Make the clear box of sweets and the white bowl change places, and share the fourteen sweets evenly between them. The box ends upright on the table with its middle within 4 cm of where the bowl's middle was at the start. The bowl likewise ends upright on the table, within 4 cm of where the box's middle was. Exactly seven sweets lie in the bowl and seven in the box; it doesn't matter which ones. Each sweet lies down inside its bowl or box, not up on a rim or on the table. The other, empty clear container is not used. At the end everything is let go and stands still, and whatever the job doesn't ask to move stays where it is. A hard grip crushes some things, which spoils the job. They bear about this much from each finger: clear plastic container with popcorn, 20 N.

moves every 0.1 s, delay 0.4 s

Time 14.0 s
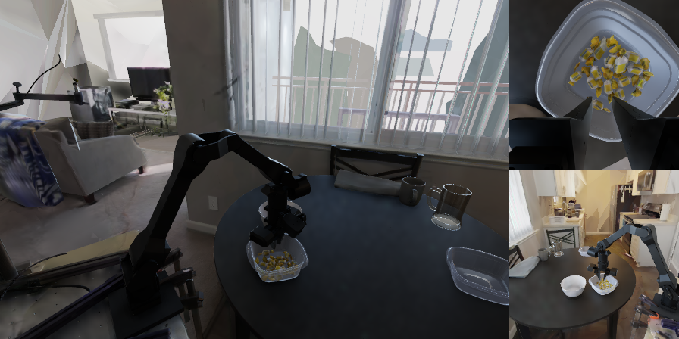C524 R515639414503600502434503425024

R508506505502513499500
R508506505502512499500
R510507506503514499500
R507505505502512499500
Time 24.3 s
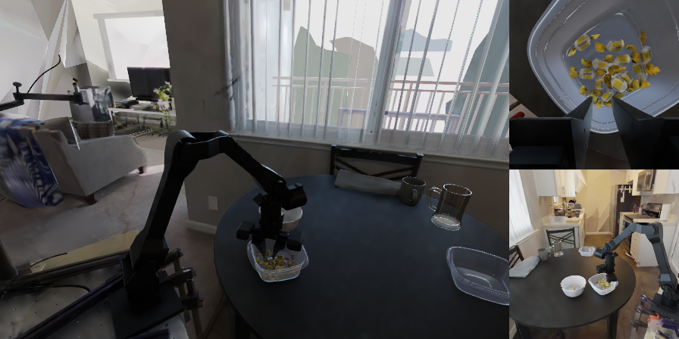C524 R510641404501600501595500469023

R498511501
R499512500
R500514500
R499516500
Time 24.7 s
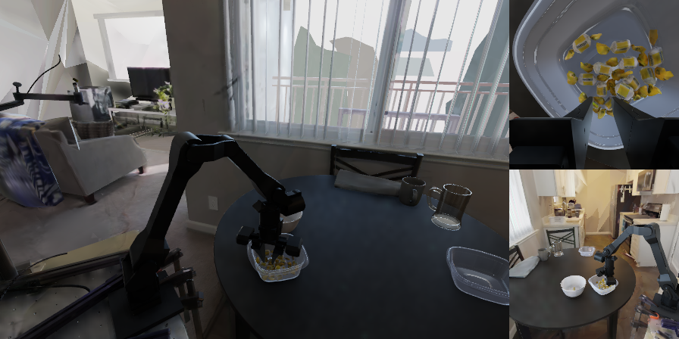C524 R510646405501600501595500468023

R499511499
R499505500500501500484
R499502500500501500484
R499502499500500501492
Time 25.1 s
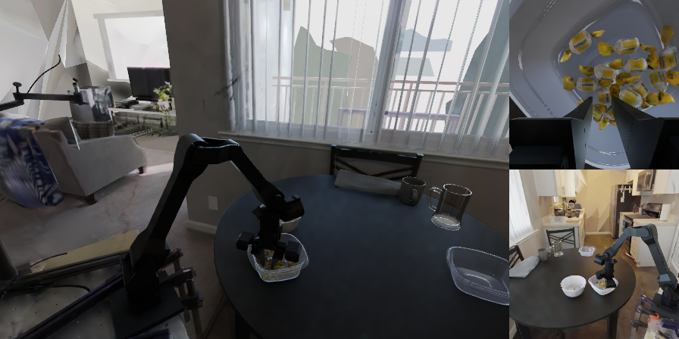C524 R510652405501600501595500468023

R499501499500500500493
R500500501500500500493
R499501499499500500493
R500492499
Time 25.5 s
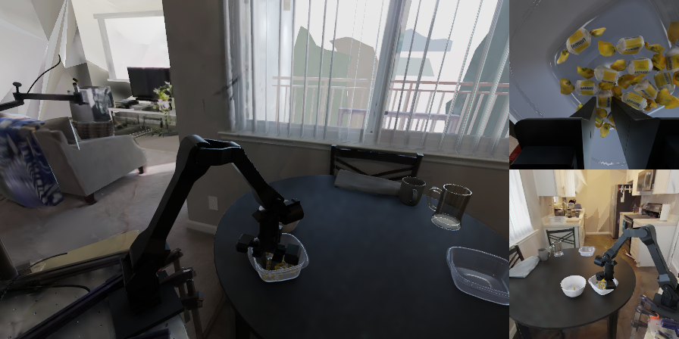C524 R510654405501600501595499467014

R499482500
R501471504501503500490
R501467506501506500490
R504470515501507500490
R504476523500507500490
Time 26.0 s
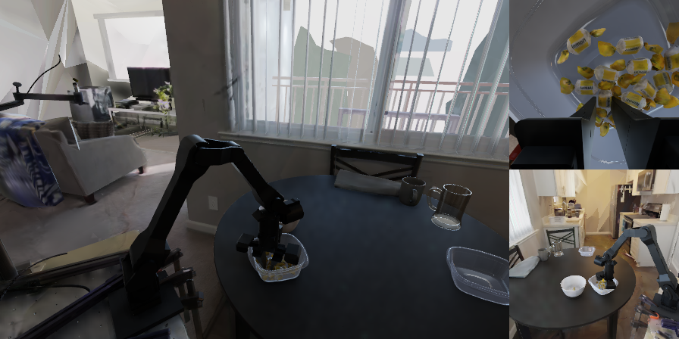C524 R510652405501600501595499468014

R506475534500508500490
R507473538500509500490
R508470543501510500490
R507470544501511500490
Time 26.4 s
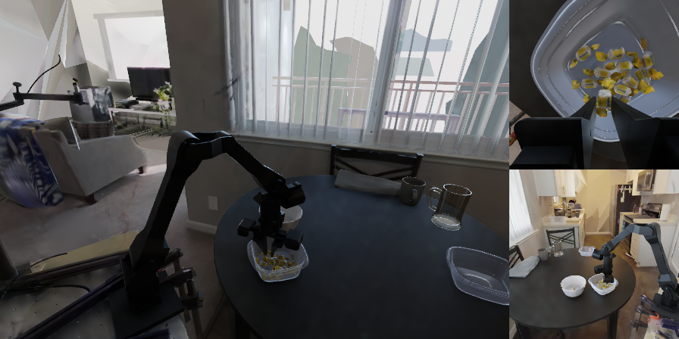C524 R511641409501600501592500461014

R507470543501511500490
R507471541500510500490
R506477533500508500490
R505481526501507500490
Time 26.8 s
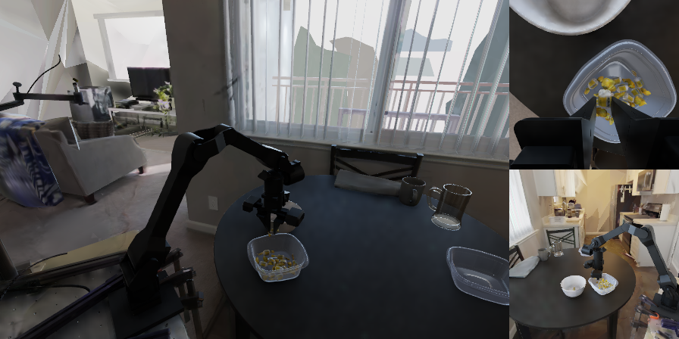C524 R513630424501600501586500450014

R502491513500504500490
R501497505
hold
hold
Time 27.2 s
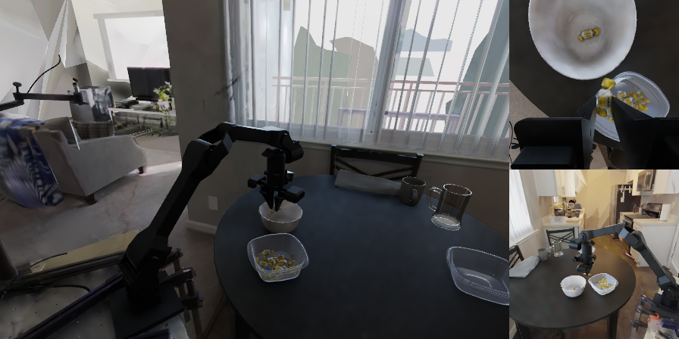C524 R516620439501600501579500439014

hold
hold
R502505506501502499490
R507521520503508498490
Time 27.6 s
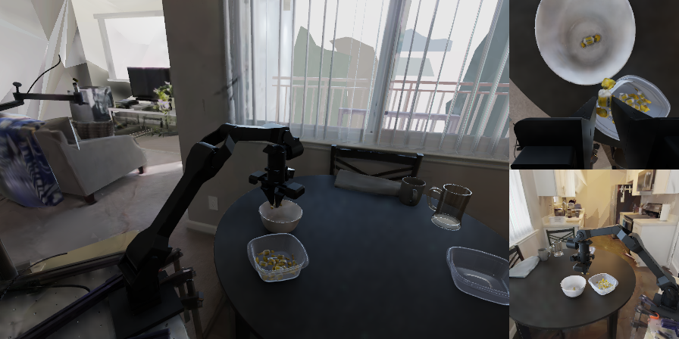C524 R516619441501600501578500437014

R512541537505515497490
R512555549507519496490
R509559550508520497490
R505553542508517498490
R502536527505511499490
R501515511502505499490
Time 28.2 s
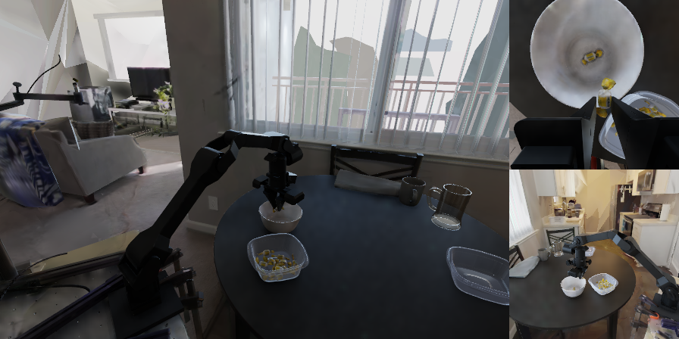C524 R519630451505600505568500427014

R500502503
hold
hold
hold
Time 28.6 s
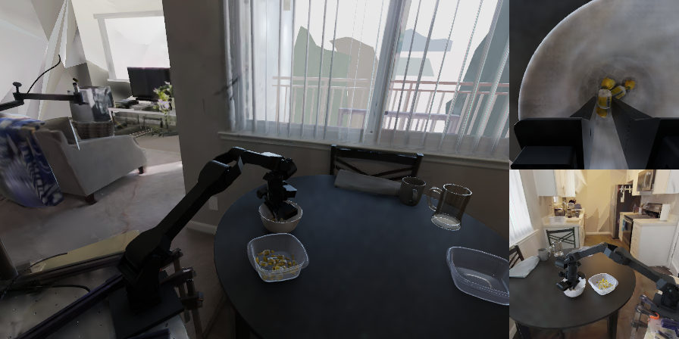C524 R521649465510599511552505415014

hold
hold
hold
hold
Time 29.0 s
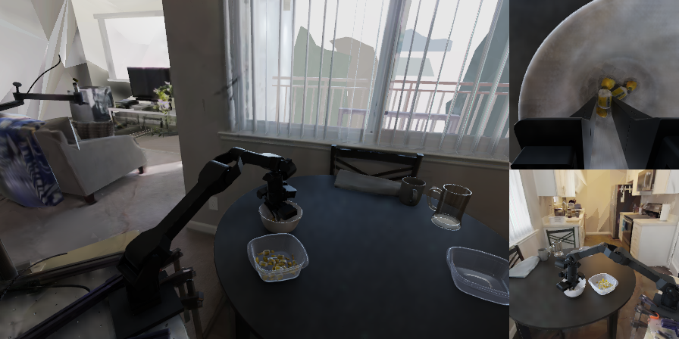C524 R521649465510599512552505414014

R500498500500500500514
R500498500500500500510
R499489494500504501508
R497481489499508503495
R495471482498512504500
R495465478498515504500
R495468481498513503500
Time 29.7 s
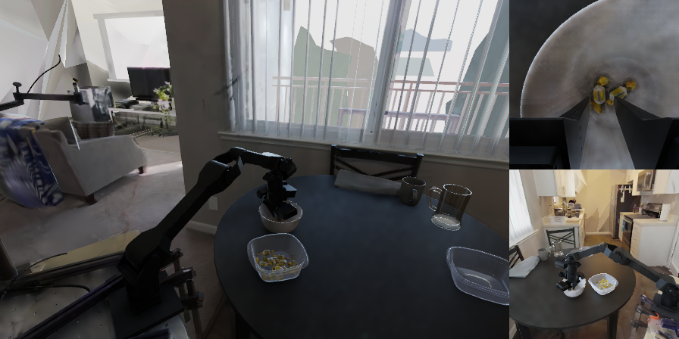C524 R521648465510599512551505414025

R495474484498511503500
R497486492499506502500
R499496497
hold
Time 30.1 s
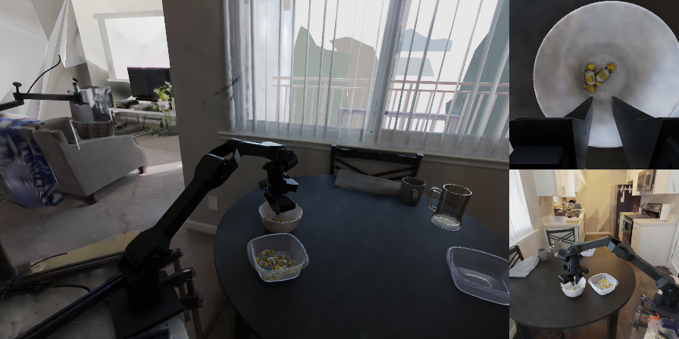C524 R519638459508599508539505408022

hold
hold
hold
R500501498
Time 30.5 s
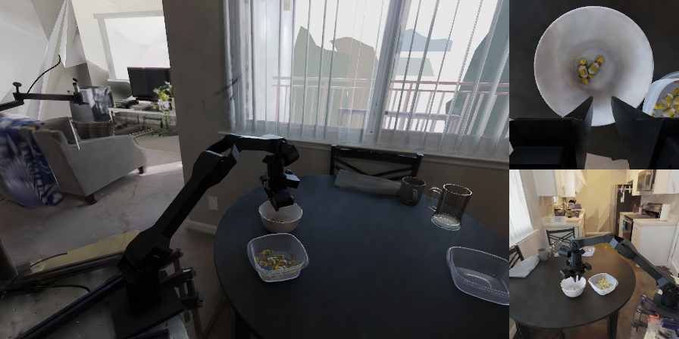C524 R518631455506600506528504404022

R500501491
R501501482499501500500
R501501473
R498504466499502501500
R495504460498502502500
R492506457498502502500
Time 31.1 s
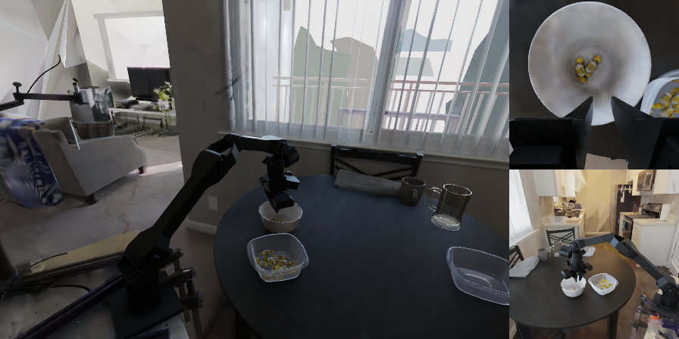C524 R518632453506600505529503404022

R488507455498502502500
R485508456498502502500
R484507460
R485507466499502501500
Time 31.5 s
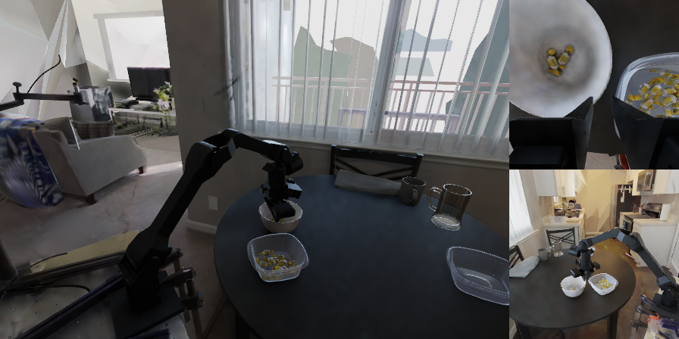C524 R517633438504600503526502403022

R487505475
R492503485
R497501494
hold
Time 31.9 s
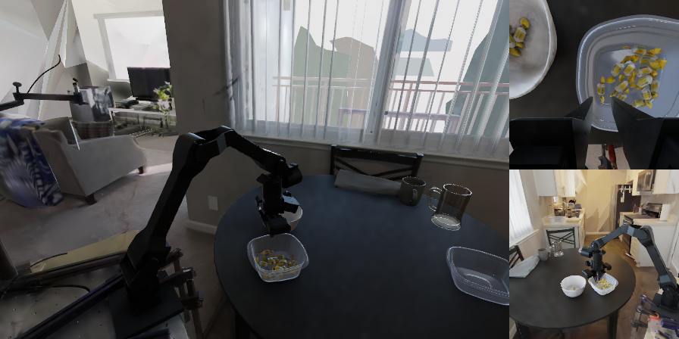C524 R512635423502600501524500403022

hold
hold
hold
R501505502502500502500
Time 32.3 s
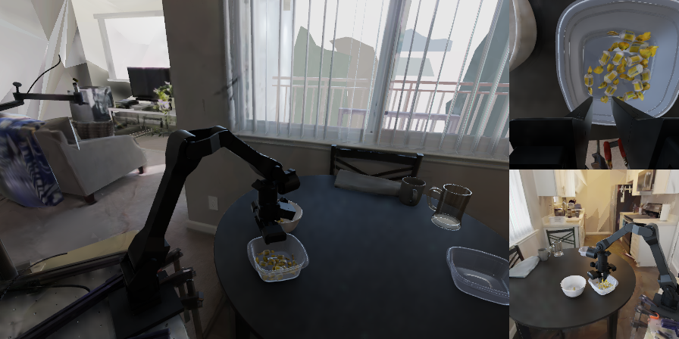C524 R508636416502600501523500403022

R501511504505500505500
R502515505506501506500
R502512505506501505500
R502512505505500504500
R501513505505500504500
R501514505505501504500
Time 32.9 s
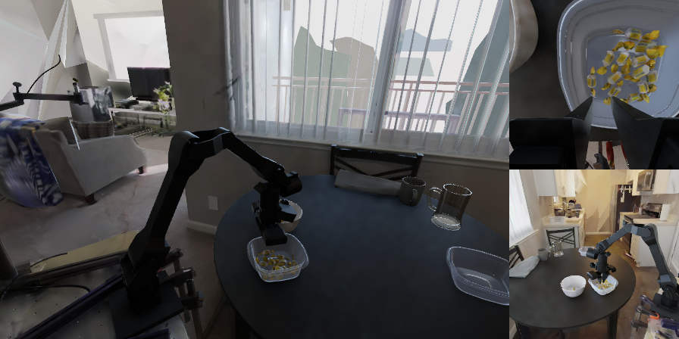C524 R508639417498600505522505403022

R501515505505501504500
R500512504504500503500
R500512503
R499513503
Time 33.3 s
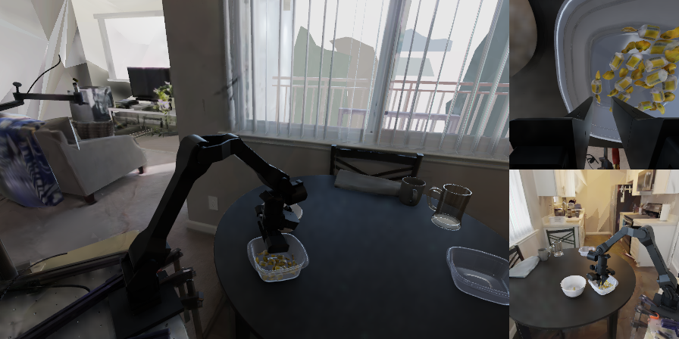C524 R509644419492599512521514403022

R498515502
R499515503
R500509501
R499504500500500500485
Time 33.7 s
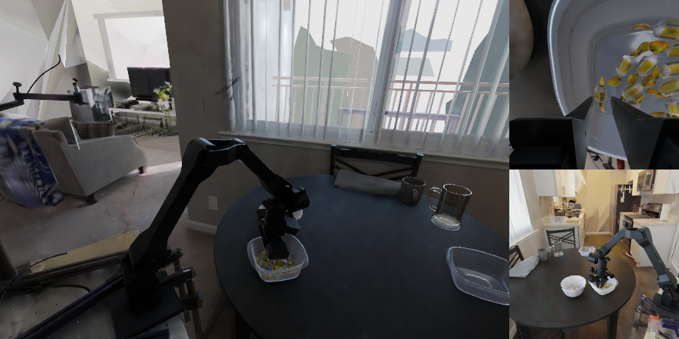C524 R509649421489598517520519404022

R499501499500500500485
R500500500500500500493
R500500500500500500495
R501500500500500500495
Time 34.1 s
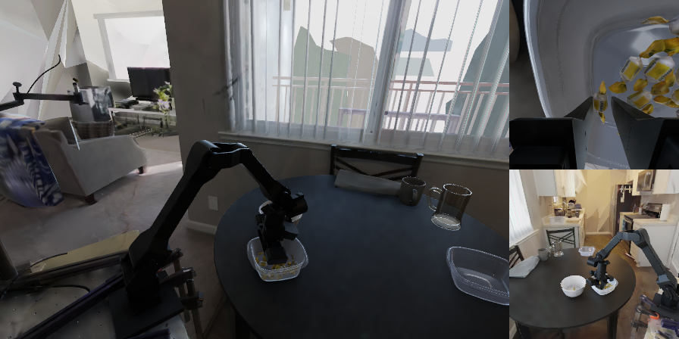C524 R508654422489598517521519404018

R500501499500500500495
R501492499
R502482497
R504473500498501498490
R504467502497502497490
R507469512497502496490
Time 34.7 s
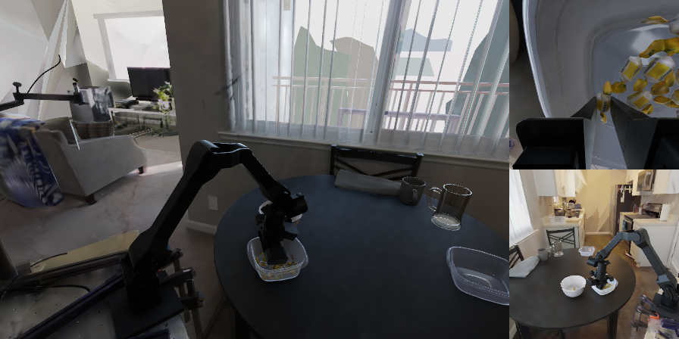C524 R508654422489598517520519404013

R509474520497502497490
R513475529496502496490
R515472534495503495490
R516471536495503494490
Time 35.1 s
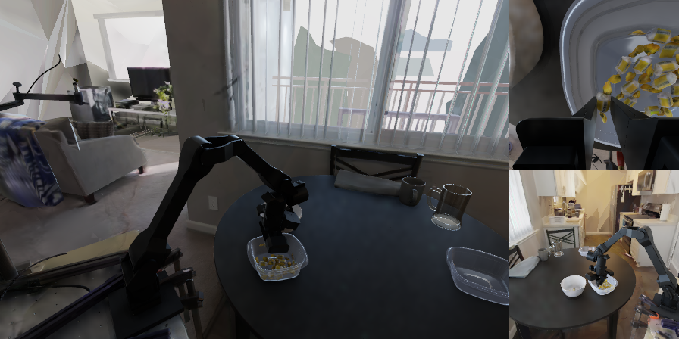C524 R510643422491599515519516403013

R515470536495503494490
R512477529495503496490
R510481523496502497490
R505491512
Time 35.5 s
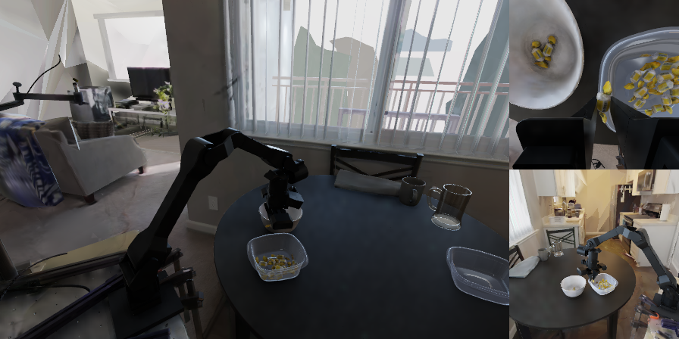C524 R515632434498600509517510402013

R502497503
hold
hold
hold
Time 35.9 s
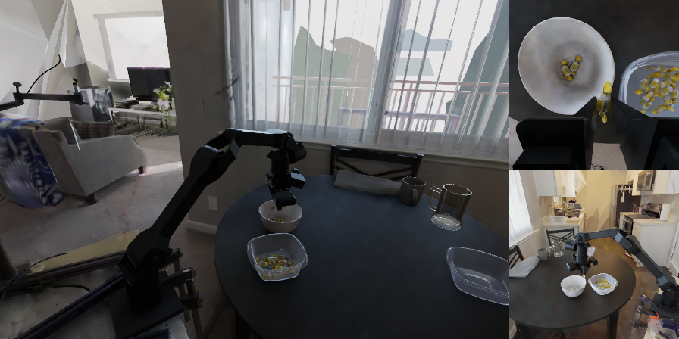C524 R519624445503600504514503401013

hold
hold
R503516507
R510550521501500499490
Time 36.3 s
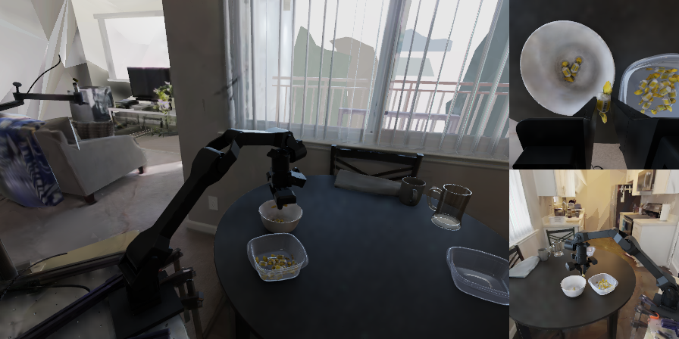C524 R520623445504600503514502401013

R513577530502501499490
R509569524
R503532511
R502506503
R501498501
hold
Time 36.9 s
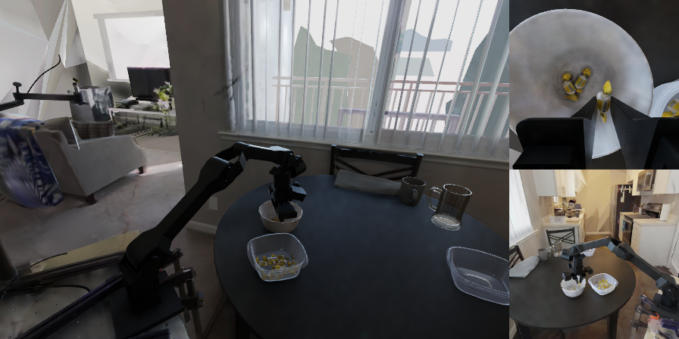C524 R523644453505600504514503401013

hold
hold
hold
hold
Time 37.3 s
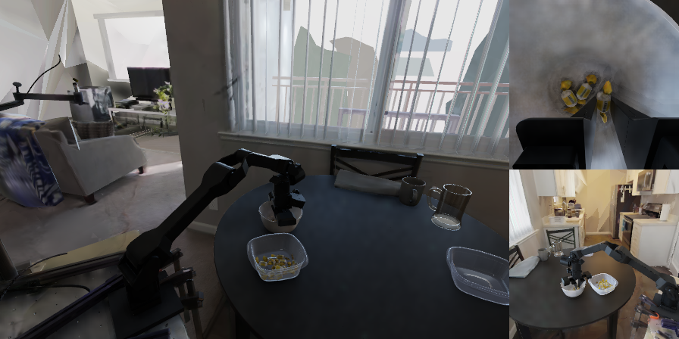C524 R523649454505600504514504401013

hold
R500499500500500500514
R500499500500500499511
R498489498500499500510
R497482494
R496472491
R495468487498500501500
R496470489
R496474492
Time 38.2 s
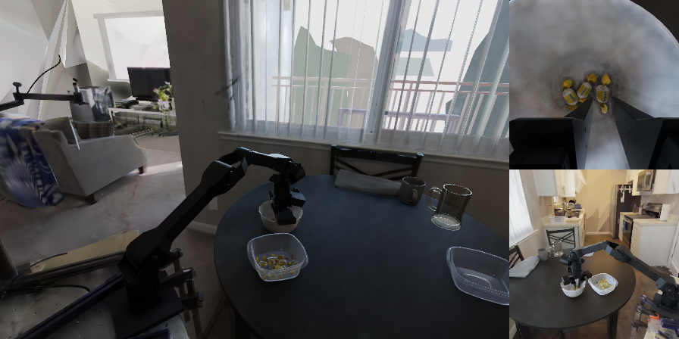C524 R523648454505600505514504401022

R498487495
R500496499
hold
hold
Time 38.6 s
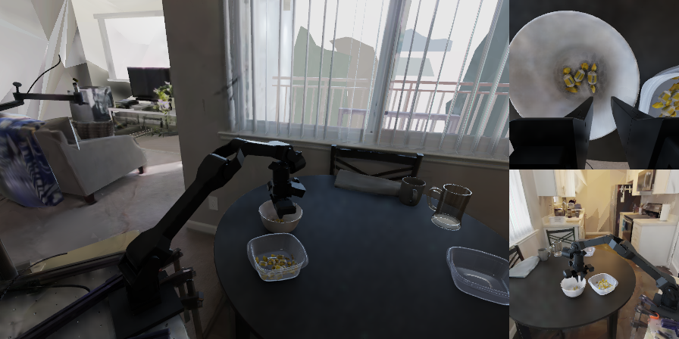C524 R521635450504600503514503401021

hold
hold
R500500498
R499500493
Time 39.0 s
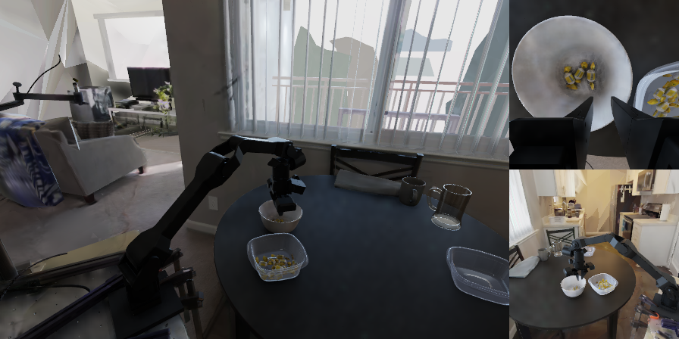C524 R521632449504600504514503401021

R498500487
R498500481499500500500
R496501476
R493501471499500501500
R490502466
R487503464
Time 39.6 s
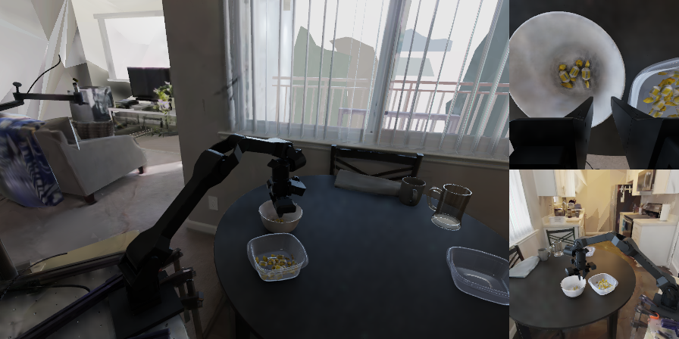C524 R520632446504600503514503401021

R484505462499500501500
R482506462
R480506463499500501500
R479507466
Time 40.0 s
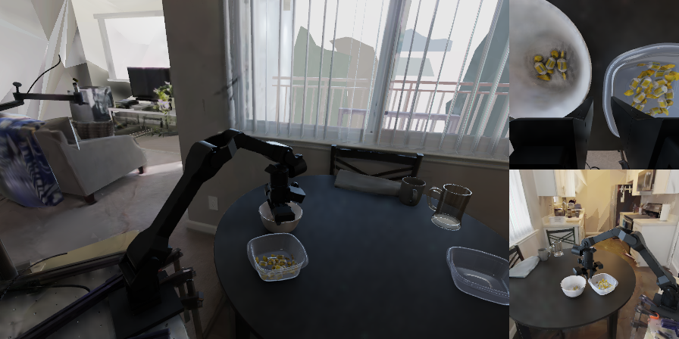C524 R517632434503600502514501401021

R480507470
R483506475
R486504482499500500500
R492503489
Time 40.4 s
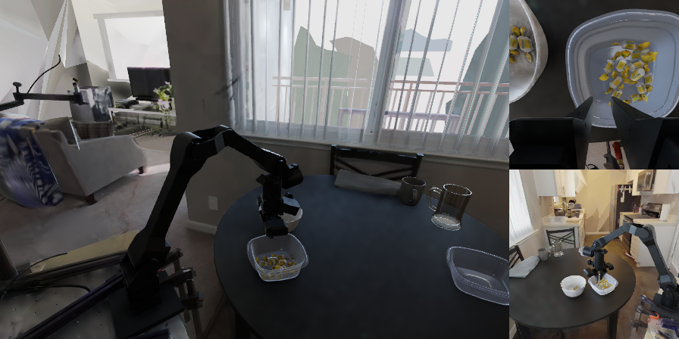C524 R510634419502600501514500401021

R496501496
hold
hold
hold
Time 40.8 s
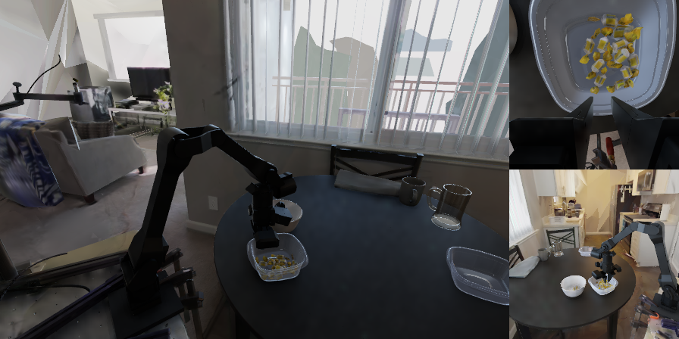C524 R504636410501600500514500401021

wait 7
R502506500500504501500
R503512500500508501500
R503514501501509500500
R502512501501507500500
R502512501500506500500
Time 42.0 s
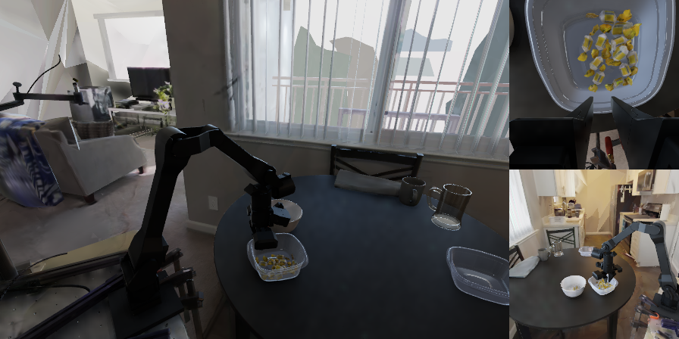C524 R503636409501600500514500401021

R502515501500506500500
R502516501500507500500
R502515501500507500500
R502511501500505500500
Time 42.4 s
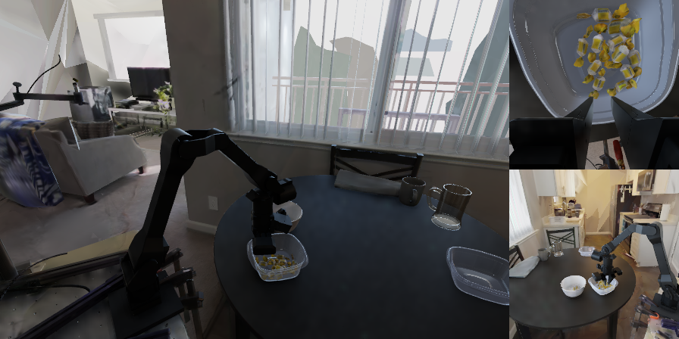C524 R504641410501600501504500400021

R501512500
R500514500
R500516500
R500516500
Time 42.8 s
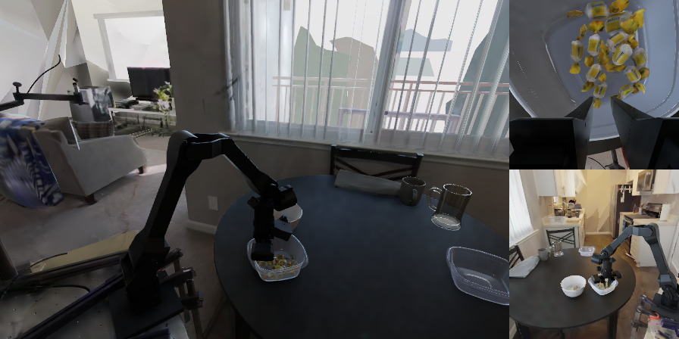C524 R505646410501600500495501400021

R500510500
R500504501500500500486
R500500500500500500486
R501500500500500500493
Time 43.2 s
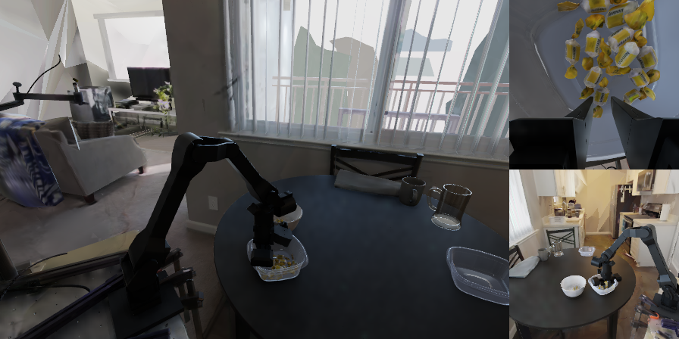C524 R505652410501600500493501400021

R500501500500500500495
hold
hold
R500492500
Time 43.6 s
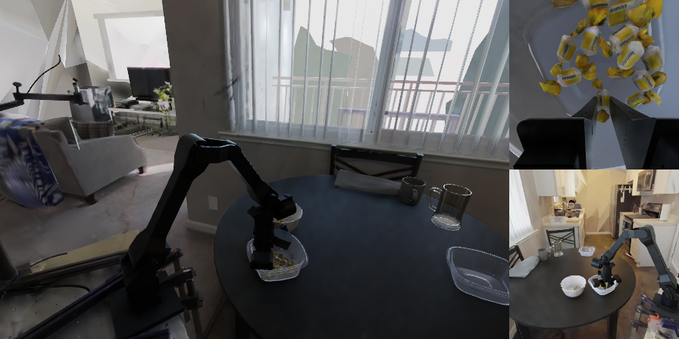C524 R505654410501600500492500400012

R499483500
R501472502500502500490
R502468504500504500490
R504470514501504500490
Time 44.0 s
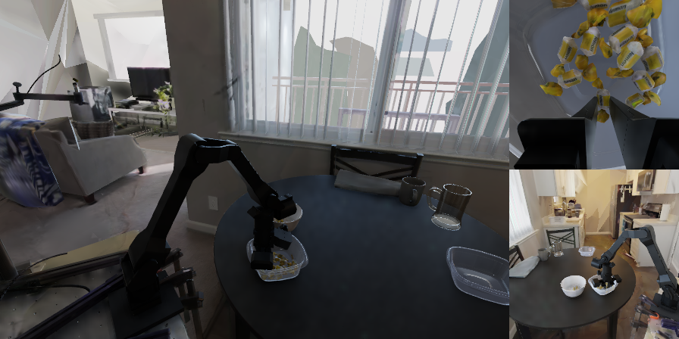C524 R505654410502600500492501400012

R507475521501504500504
R509476530500505500490
R509476535500507500500
R511473539501508500490
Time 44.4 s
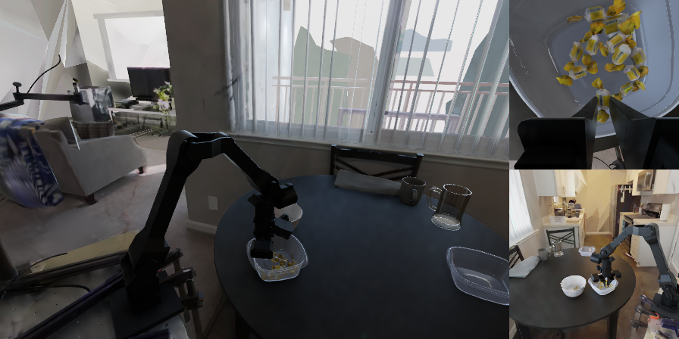C524 R505645411501600500490500400012

R512471540501508500504
R511471540501507500500
R510472539501507500500
R508479530500506500500
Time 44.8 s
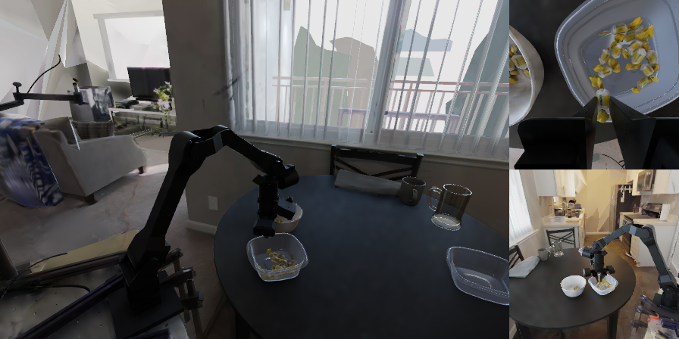C524 R509634424501600500482501402012

R507484523500504500490
R504492512
R501497504500501500504
hold
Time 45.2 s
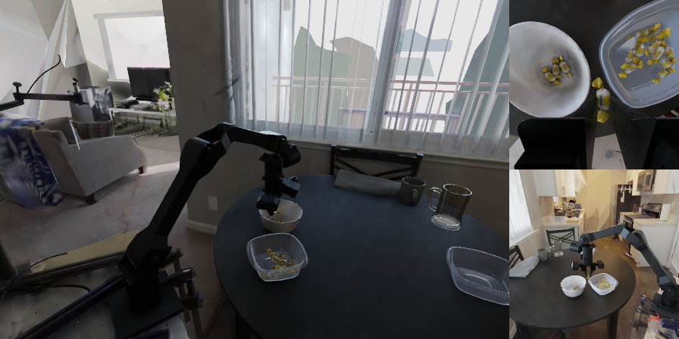C524 R512624438501600500474501404012

hold
hold
R505517509
R512553530502500499490
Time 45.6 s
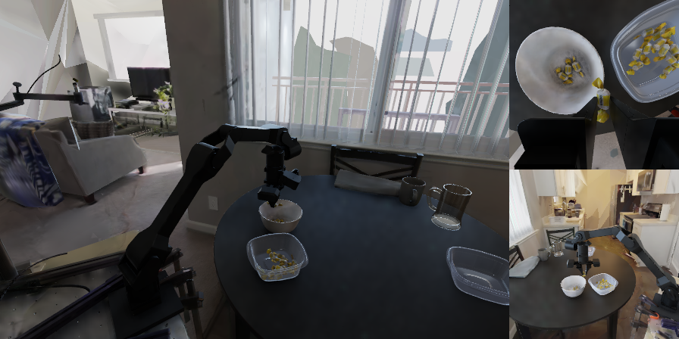C524 R514620444501600500470501405012

R515584543503500498490
R510575536503500498504
R504536517
R502505505
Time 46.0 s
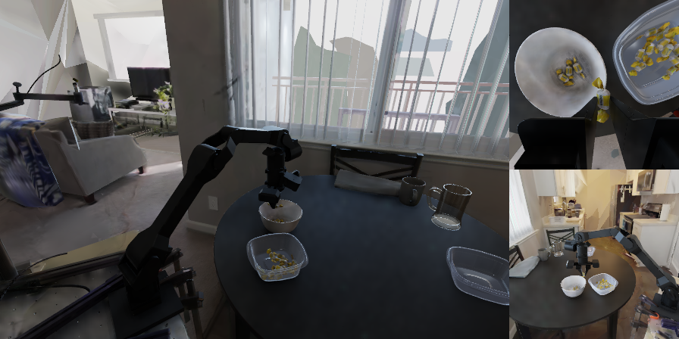C524 R515625446502600501469501405012

R501497501
hold
hold
hold
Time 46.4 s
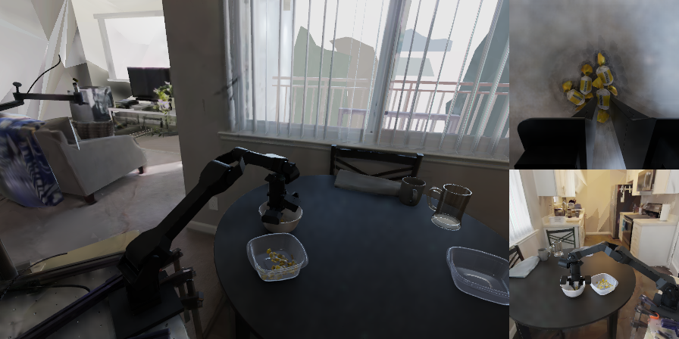C524 R518649457503600503470504405011

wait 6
R500499501500500500514
R500498500499499500513
R499490496499500500509
R498483493
R498474489
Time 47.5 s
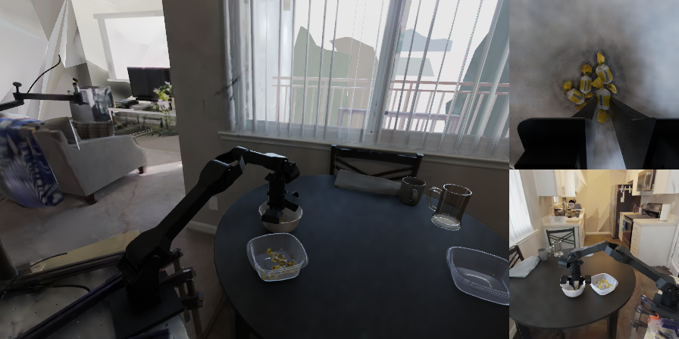C524 R518648457504600503469504405011

R498469486499499501500
R498473487
R498476491
R499487494
